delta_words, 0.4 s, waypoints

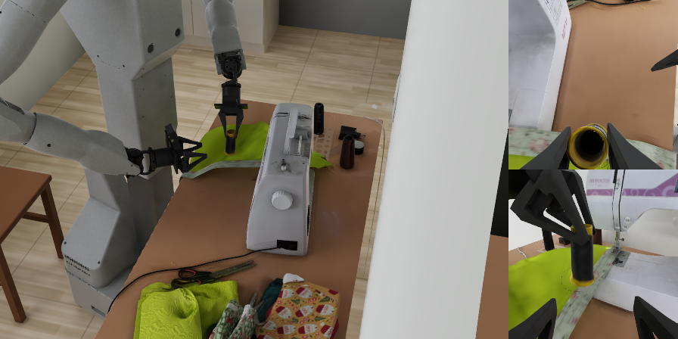R -164 1174 1541, 95 3 32, 32 0 -95, 61. L -72 1144 1587, -1 72 -69, -100 0 1, 29. Base. Camera 1347, 0 63 78, 100 0 0

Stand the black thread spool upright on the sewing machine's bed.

R right 0 tipaway 0 open 1 L left 2 down 1 near 12 ccw 1 close 11
